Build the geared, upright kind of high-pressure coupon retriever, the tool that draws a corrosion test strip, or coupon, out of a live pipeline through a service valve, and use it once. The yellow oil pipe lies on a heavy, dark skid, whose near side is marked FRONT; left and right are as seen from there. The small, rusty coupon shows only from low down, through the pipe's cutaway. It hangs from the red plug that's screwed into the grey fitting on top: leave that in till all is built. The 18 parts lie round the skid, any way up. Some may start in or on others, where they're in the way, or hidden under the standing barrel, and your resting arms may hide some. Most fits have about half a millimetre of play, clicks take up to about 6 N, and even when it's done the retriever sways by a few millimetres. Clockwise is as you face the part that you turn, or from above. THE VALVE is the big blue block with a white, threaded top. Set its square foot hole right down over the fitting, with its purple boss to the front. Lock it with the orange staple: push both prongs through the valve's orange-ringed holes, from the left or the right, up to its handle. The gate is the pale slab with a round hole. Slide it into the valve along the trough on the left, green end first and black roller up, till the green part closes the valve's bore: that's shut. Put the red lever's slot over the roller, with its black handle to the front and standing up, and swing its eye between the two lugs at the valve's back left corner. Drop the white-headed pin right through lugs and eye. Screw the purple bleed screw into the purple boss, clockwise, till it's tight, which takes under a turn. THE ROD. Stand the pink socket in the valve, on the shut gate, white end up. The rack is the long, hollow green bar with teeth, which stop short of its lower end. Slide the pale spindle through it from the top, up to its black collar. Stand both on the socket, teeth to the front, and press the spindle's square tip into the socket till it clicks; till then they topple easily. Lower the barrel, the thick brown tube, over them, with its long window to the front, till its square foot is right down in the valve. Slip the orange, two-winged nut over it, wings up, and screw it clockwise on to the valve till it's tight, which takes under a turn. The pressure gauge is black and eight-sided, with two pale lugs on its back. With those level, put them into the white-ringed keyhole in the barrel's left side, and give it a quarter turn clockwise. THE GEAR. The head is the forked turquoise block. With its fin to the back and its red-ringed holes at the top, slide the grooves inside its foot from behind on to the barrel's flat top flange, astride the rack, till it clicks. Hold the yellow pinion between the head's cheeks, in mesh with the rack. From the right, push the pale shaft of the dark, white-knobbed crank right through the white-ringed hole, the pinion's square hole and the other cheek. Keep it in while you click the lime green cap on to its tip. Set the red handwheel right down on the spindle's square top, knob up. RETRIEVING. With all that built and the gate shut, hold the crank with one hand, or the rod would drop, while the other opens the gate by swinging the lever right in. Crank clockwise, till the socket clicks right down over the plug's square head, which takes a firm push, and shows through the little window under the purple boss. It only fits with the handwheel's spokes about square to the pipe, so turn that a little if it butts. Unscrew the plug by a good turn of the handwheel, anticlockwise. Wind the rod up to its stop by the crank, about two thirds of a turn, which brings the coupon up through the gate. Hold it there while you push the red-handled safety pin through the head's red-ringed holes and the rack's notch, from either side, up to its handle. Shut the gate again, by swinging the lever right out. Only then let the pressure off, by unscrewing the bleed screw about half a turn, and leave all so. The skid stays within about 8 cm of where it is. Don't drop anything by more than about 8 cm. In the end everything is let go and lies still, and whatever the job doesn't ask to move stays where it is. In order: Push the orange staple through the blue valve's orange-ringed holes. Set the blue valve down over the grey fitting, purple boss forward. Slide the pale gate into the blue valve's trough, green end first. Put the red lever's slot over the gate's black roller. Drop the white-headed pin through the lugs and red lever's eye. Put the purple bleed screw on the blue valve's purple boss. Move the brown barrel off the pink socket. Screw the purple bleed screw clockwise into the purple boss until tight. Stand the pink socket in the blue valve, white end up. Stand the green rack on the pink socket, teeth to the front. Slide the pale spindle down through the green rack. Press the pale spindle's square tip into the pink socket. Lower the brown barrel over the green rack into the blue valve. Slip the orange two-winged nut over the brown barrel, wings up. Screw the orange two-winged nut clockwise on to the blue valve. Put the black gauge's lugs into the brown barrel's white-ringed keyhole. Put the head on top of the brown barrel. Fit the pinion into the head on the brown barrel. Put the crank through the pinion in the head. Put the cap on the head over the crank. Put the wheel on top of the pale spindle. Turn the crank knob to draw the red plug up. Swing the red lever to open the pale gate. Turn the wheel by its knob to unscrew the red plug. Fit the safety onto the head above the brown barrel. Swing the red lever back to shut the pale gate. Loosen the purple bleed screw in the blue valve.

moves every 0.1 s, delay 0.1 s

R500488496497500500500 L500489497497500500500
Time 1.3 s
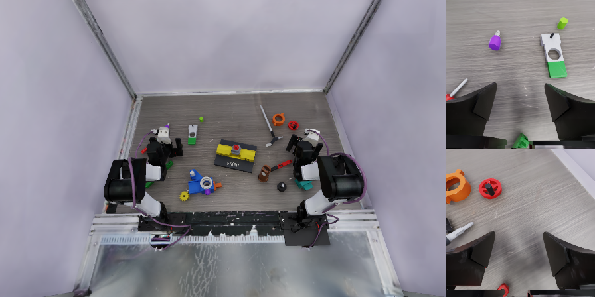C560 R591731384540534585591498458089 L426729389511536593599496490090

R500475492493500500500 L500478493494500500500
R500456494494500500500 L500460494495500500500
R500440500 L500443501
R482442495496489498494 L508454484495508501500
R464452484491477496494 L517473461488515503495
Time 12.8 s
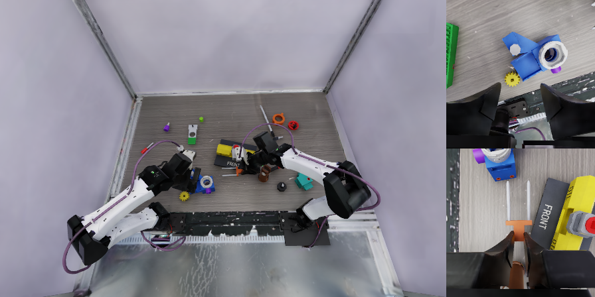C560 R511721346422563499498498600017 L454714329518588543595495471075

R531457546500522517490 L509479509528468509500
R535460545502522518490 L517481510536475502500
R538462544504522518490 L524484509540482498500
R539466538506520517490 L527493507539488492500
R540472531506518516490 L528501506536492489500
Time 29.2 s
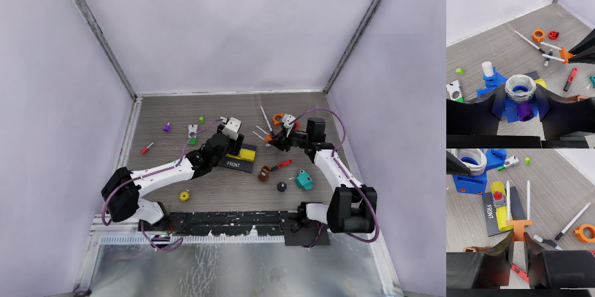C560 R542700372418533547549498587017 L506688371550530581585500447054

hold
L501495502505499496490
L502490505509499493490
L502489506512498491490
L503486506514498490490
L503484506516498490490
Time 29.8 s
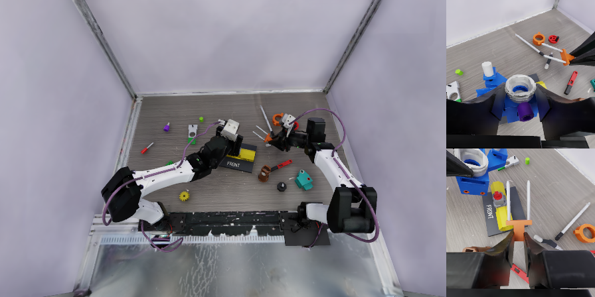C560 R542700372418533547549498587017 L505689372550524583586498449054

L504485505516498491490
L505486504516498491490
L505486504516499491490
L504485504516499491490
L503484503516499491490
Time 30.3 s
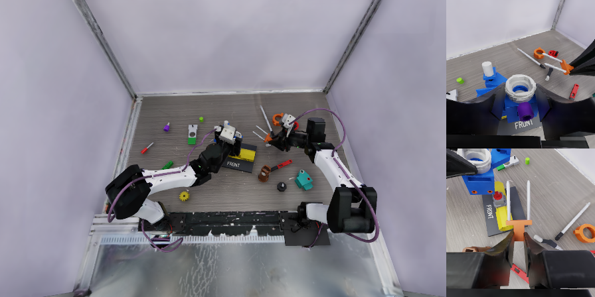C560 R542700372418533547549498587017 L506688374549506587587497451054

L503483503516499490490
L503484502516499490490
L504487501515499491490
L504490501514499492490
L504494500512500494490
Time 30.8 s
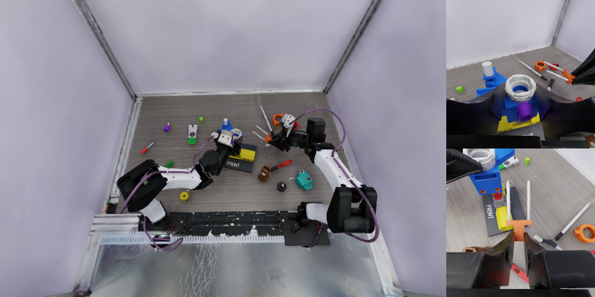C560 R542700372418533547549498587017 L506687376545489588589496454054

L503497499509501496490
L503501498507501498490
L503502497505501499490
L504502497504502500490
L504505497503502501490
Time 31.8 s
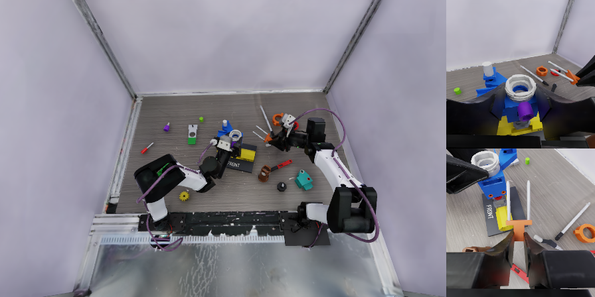C560 R542700372418533547549498587017 L505690377542479588590494456054

L506501497501503502490
L506501497501503502490
L506501497501503502490
L506501497501503502490
L505501497501503502490
L505501497501503502490
L505501498501502502490
L504500498
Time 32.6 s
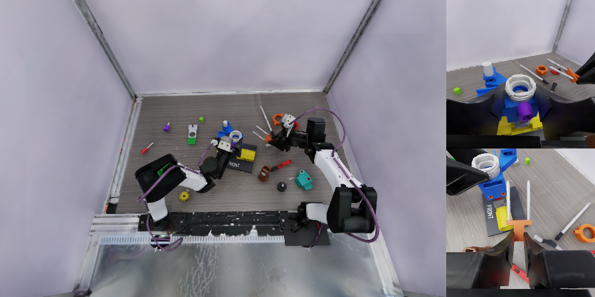C560 R542700372418533547549498587017 L506691376543480588589495455054

L502500499
hold
hold
hold
hold
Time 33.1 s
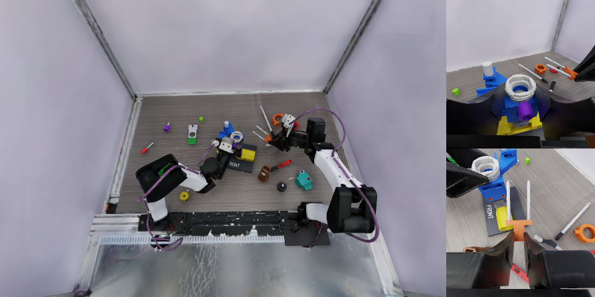C560 R542700372418533547549498587017 L507692376545480587589497454054

hold
L499498501
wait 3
L500503501500501499490
L501507501
L501511500
L502514500499502500490
L501514500
L500509499
L499507499
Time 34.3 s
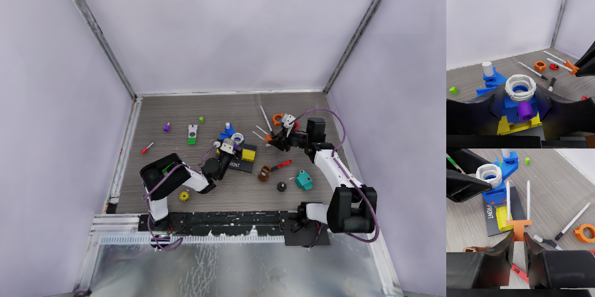C560 R542700372418533547549498587017 L508696376547482587588498452054

L498507500
L498504500500500497490
L497504500500500496490
L498504500500500497490
L497504500500500497490
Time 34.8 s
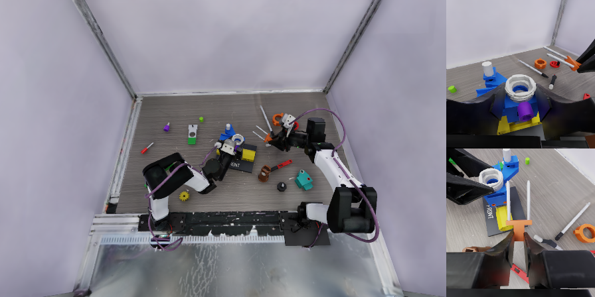C560 R542700372418533547549498587017 L508698376547483587588499452054

L498504499500500497490
L498504499499500497490
L498504499499501497490
L498504499499501497490
L498504499499500497490
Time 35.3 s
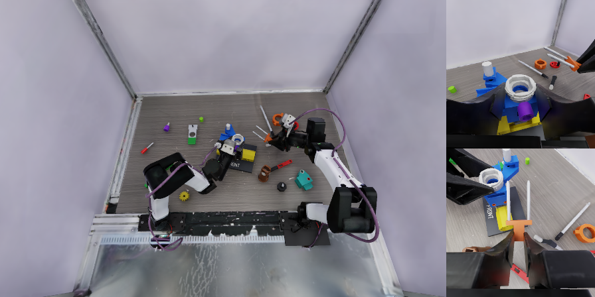C560 R542700372418533547549498587017 L508698376547482587588499452054

L498503499
L499503499
L499503499
L500502499
hold
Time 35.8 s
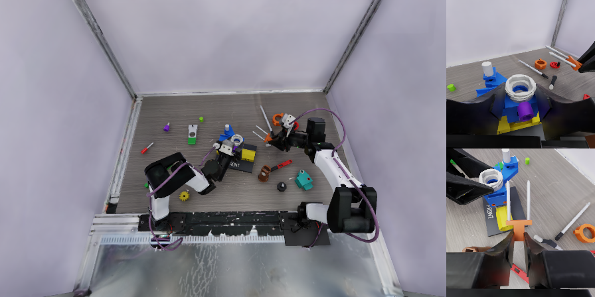C560 R542700372418533547549498587017 L507700376546482587588497453054

L501493500
L500490500503500498490
L500490500503500498490
L500493500502500499490
L500496500501500499490
L500498500500500500490
L500501500499501500490
L500504501498501501490
L500507500
L501507500
L501506499
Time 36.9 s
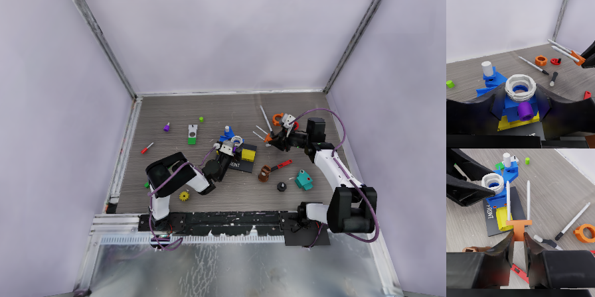C560 R542700372418533547549498587017 L507702376546485587588496453054

L501505499
L501505499
L501505499
L501505499
L501505499
L501505499
L501505499
L501505499
L500504500
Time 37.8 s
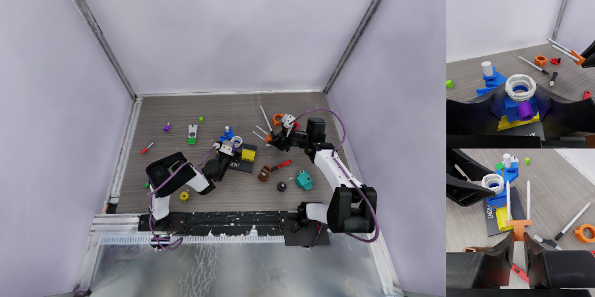C560 R542700372418533547549498587017 L507702376547485587588496452054

L500504500
L500503500
L501502500
L501502500
L500502500
L500502500
L500502500
L500502500
L500502500
L500502500
hold
R497514499496498493490 L500500500
R493529497493495486490 L500499501500500499490
R491535496492493483490 L500499501500500499514
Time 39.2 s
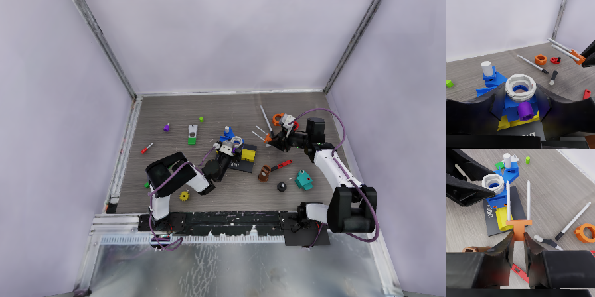C560 R541701372418535546548499588017 L507703376547486587588496452054

R494535494493492482490 L500499500500500499514
R499528493495493483490 L497488494500500501513
R500522494496493485490 L491478489499499502500
R500518494497493486490 L478477490499500506500
R500518493497493487490 L469481493499502510500
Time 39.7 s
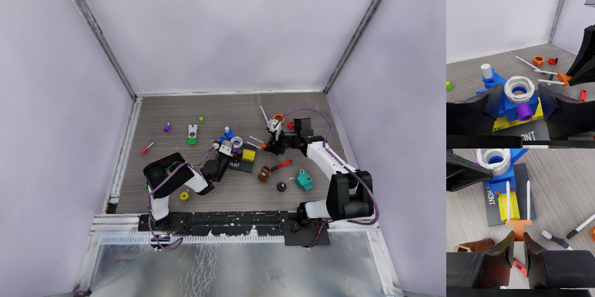C560 R538712370422553533539500592017 L507699374549484586586495450067

R500518491497492487490 L462497501497503515508
R500518491497491487490 L459514509494503521508
R500516491497491488490 L456521514492504524509
R500514492497492489490 L456521512490507524500
R501510493498494492490 L465523508490507522500
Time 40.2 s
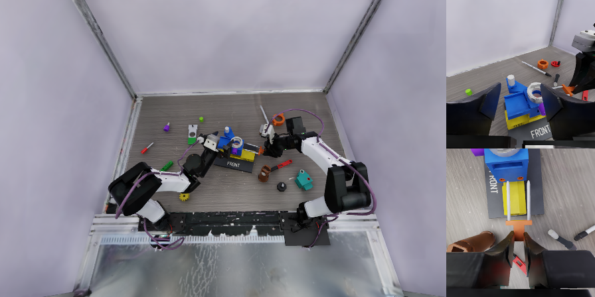C560 R537719367427564523530499595017 L493688375554485583584502446076

R501506496499496494490 L465525504488509521505
R501502498499497496490 L465529500486510520505
R500500500500498498490 L458528501485510519500
R498499500 L454521497486509516500
R497500500 L457518491486510513500
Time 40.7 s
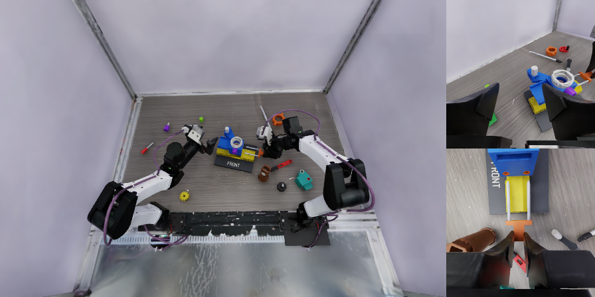C560 R537721365430568519526500596017 L476688379561498579579511439082

R495500500 L460515489486511511500
R496500501 L461511485487511508507
R498500502 L462507482487511505507
R499499503 L465506479488510503506
R500499503 L468506474489510501500
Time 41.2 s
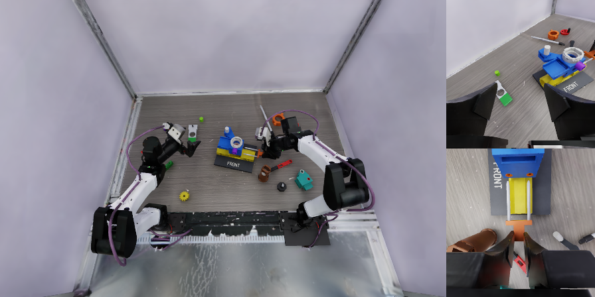C560 R536721365430569518525500597017 L458689377567510574573511432088

R500498503 L474507472490509499500
R499498503 L478507473491508498500
R499498503 L487507478492507498500
L491513481492505498500
L494517484492503498500
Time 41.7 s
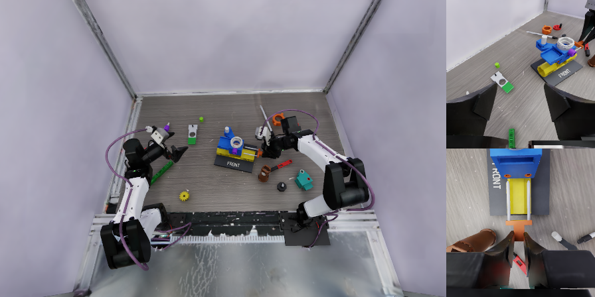C560 R536721365430569519525499597017 L447688370573511568567507427089

L492519486492501498500
L492522487492499498500
L493522489491499498500
L494521490491498498500
L493519491492498498500
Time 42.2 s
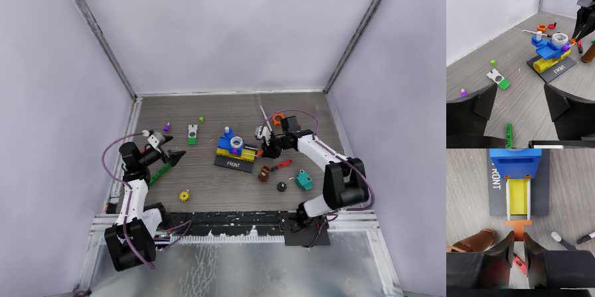C560 R536721366430569519525499597017 L445690366575511565565504424089

L493520491492498498500
L493519491492498498500
L495516493493498499500
L497514495494498499500
L498513496493498500500
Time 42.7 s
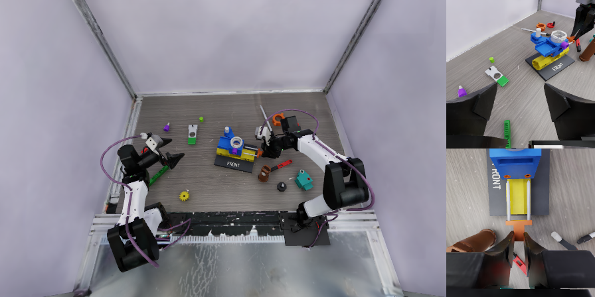C560 R536721366430569519525499597017 L444692364575510565565503424089

L497514497493497499500
L497513497493497500500
L497513497493497499500
L497512497493497499500
L497511498494497499500
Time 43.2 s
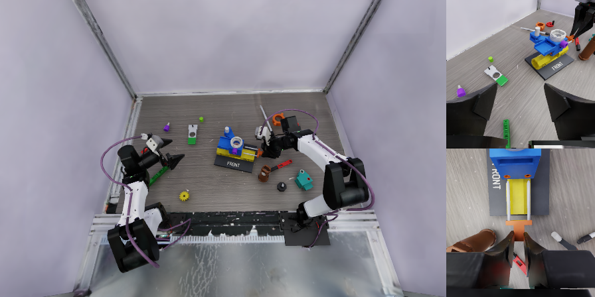C560 R536721366430569519525499597017 L444693364575511565565502424089

L497509499495497499500
L498506500496498500500
L498503501
hold
L499498502
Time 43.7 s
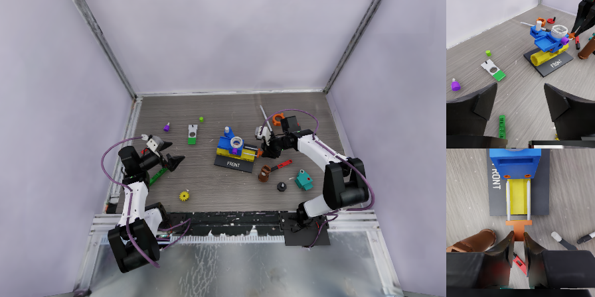C560 R536721366430569519525499597017 L444697363574514565567497425089

L500496502
L500495502
L500495502
L500495501
L500495501
L500495501
L500496501
R499500500500500499490 L500496501
R498500500500499498490 L500496501
R498500501 L500497501
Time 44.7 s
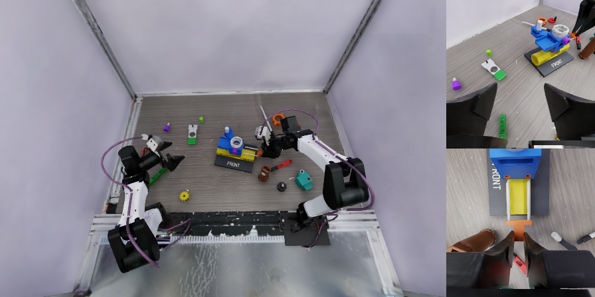C560 R536720366430569519525499597017 L443696363574515566567497426089

R498501501
R498502500
R497502500
R495501500
R495500501
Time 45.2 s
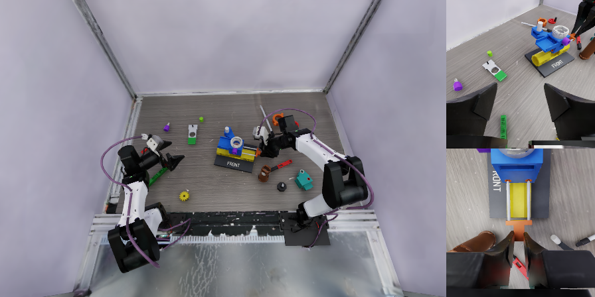C560 R534720366431570518523498597017 L443696363574514566567498426089

R495500502
R495500503
R496501502
R498501501
hold
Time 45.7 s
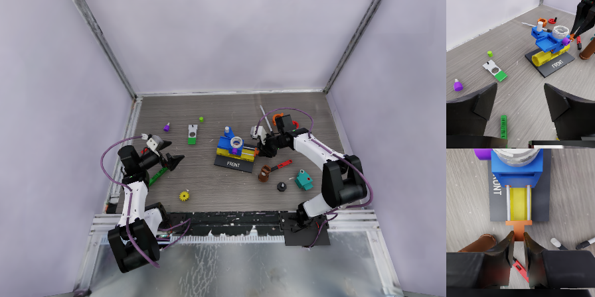C560 R532720366431570518524499597017 L443696363574514566567498426089

hold
hold
R494501502
R488500505500502500490
R483500506
R482500506
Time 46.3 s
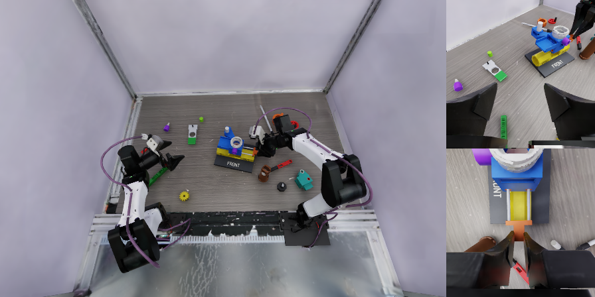C560 R530720367431570518524499597017 L443696363574514566567498426089

R482500506
R483500506
R488500504
R490500504
R492501503
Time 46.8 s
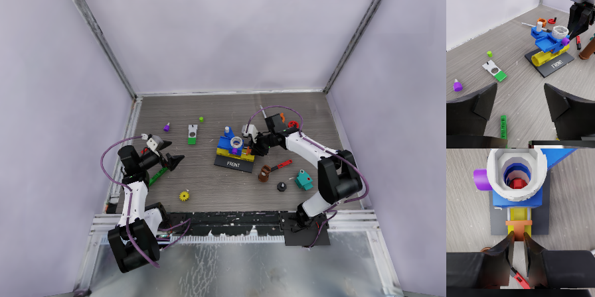C560 R523720369431570518524499597017 L443696363574514566567498426089

R491500503
R493500503
R494500503
R494500503
R492500503
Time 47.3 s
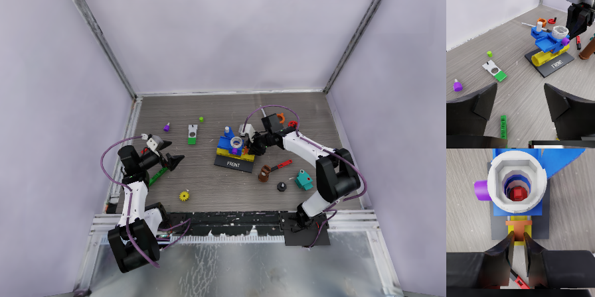C560 R520720369431570519525499597017 L443696363574514566567498426089

R492500503
R494500502
R497501502
hold
hold
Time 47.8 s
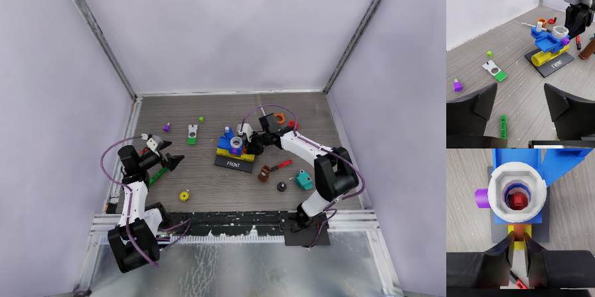C560 R518720370431570519525499597017 L443696363574514566567498426089

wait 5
R499500501500500500514 L495498519489493498500
R499500501500499501510 L489496538477487497500
R512485497500499501509 L487495555468482497494
R528469491 L488504560462480498494
R540459490505505510520 L491518555460479500492
R546453488511509520520 L492523550461478502500
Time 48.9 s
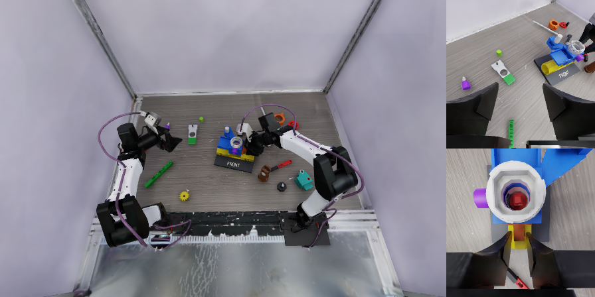C560 R518721370432571518525500597027 L440690379568525569573485433084

R547459482514511526536 L495527546463478505495
R543470477512511527522 L497532544463478507500
R538474479511511527537 L499538539463479510495
R536475481512511527522 L501541536464479513500
R536474481513511528516 L502546529466479516494
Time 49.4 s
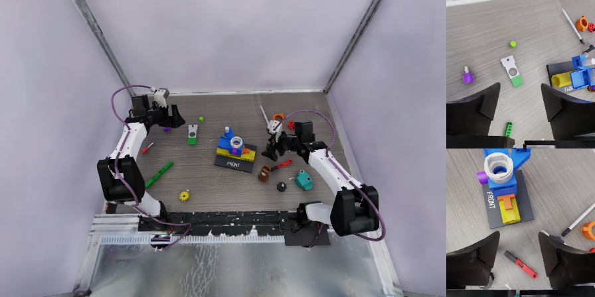C560 R539706367424547545547493588080 L440697403551557564586467461076

R537473481513511527500 L504548524467480518500
R533479482511510524500 L505551518469481520494
R528485483509508520500 L505552515471482522500
R514493485505503514500 L505551507474483523500
R504498488502499509500 L505549502476485524500
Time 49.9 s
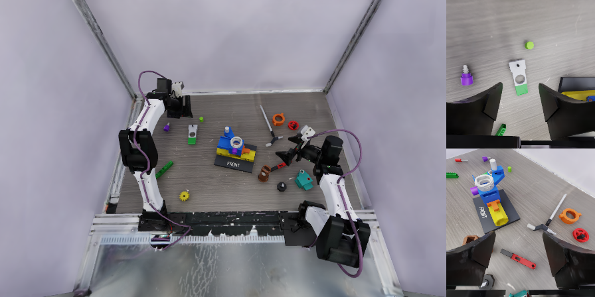C560 R555697365428517567567495574088 L445712418528583548596476485069

R497500490501497505500 L506544497480488522500
R496504490500497503500 L506538497484490521500
R497508490498498502500 L501527492488492516500
R498509490498498502500 L496515490492494512500
R498508492498499501500 L492506488495495508500
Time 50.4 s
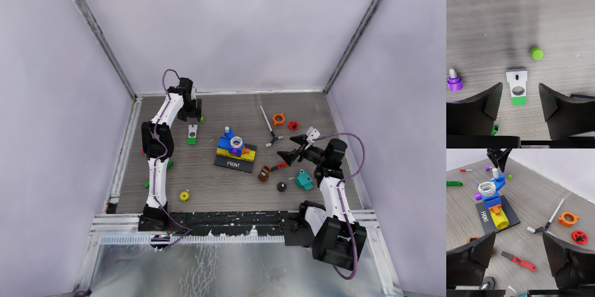C560 R555695364427512567567496574088 L450726421509593535600492495069

R499506494 L493501491497496506500
R500503497 L495500493498496505500
R501503499 L496500493498496504500
R501503500 L496500494498497504500
R501503500 L497500496499498502500
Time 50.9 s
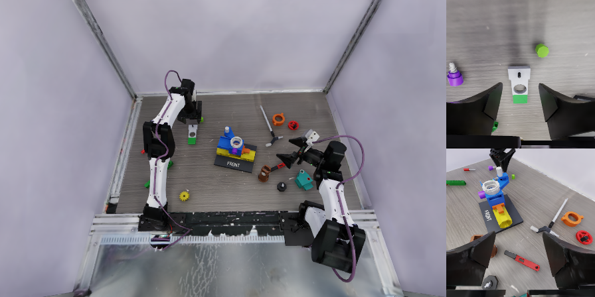C560 R554696362425511565566497575088 L449727419503595531600497498069

R501503500 L498500497
R501502500 L500499499
hold
hold
hold
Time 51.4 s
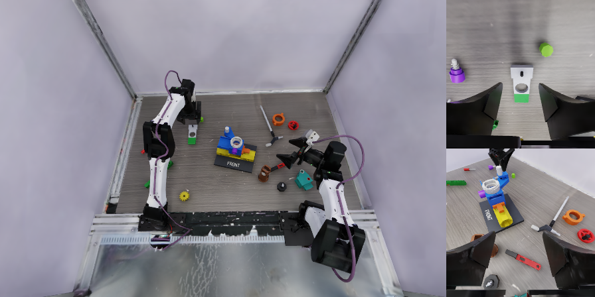C560 R554697362425512565566498575088 L448728419501595531600499500069

hold
hold
L501498500
L501497501
L501497501
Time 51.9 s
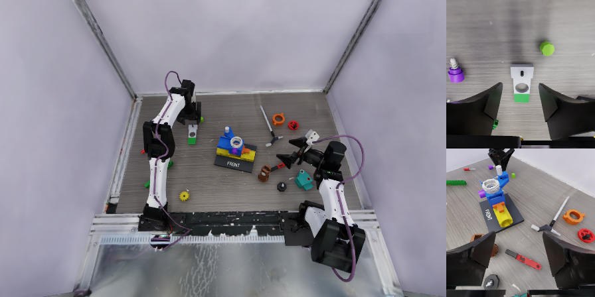C560 R554697362425512565566498575088 L448728418500595530600499500069

L502496501
L501496502
L502501504
L503506506
L503512507
L503517508
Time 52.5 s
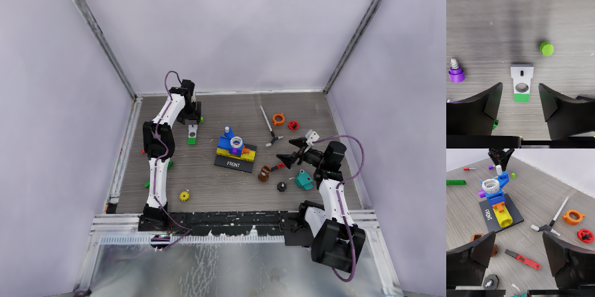C560 R554697362425512565566498575088 L448728418501595531600499500069

L503521508
L503525507
L502528505
L501531503497501501500
L501535501496501501500
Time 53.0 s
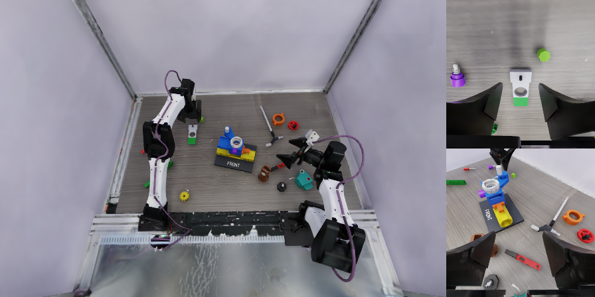C560 R554697362425512565566498575088 L449727421502594535600498500069

L501537501495501501500
L501537501495501501500
L500534501495501501500
L500529500496501501500
L500526499496501501500
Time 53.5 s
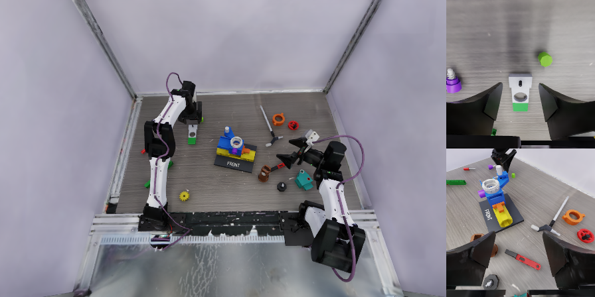C560 R554697362425512565566498575088 L449731422501594534600498500069

L500524499496501501500
L500523499496501501500
L500523499496501501500
L500521499496501501500
L500515499497501501500
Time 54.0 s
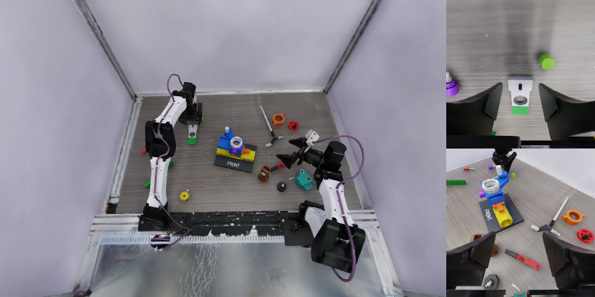C560 R554697362425512565566498575088 L449735422501595533600499500069

L500505500
L500496502
L500494502
L500494502
L500494502
L500494502
L500494502
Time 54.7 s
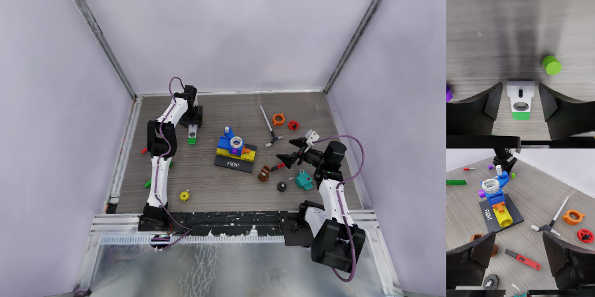C560 R554697362425512565566498575088 L448739421501595530600500499069

L500495502
L500495501
L500497500
L500497500
L500497499
L500497499
L500498499
L500498499
L500498499
L500498499
L500498499
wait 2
L500498500500499500460
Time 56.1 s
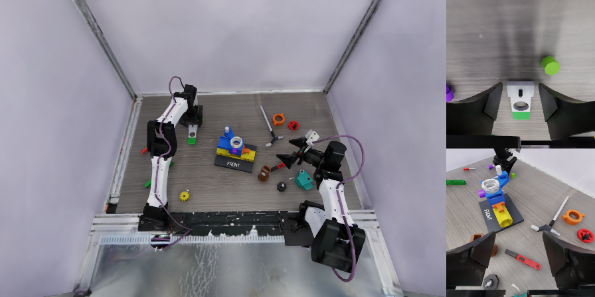C560 R554697362425512566566498575088 L449738422501595530600500499069

L500498500500499500460
L500498500500499500460
L501498501501499500460
L501498501501500500460
L501498501501500499460
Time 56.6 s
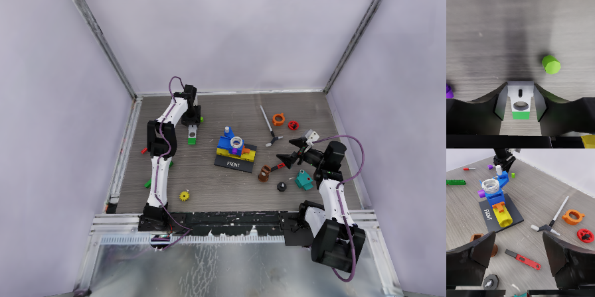C560 R554697362425512566566498575088 L448739421501595530600500499048

L500483498500500500490
L500467495498500500490
L503453484499484499490
L506445474499468499490
L509454459497457498490
